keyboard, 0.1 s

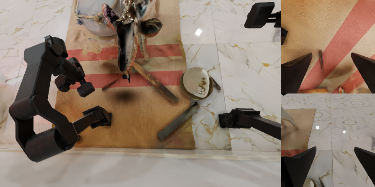R 395 345 342, 2 67 75, 100 0 -2, 86. L -298 523 178, 0 100 -2, -56 2 83, 86. Camera 619, -6 97 22, 100 6 0

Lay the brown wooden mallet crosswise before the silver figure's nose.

R> a3 f2 w1 L> x1
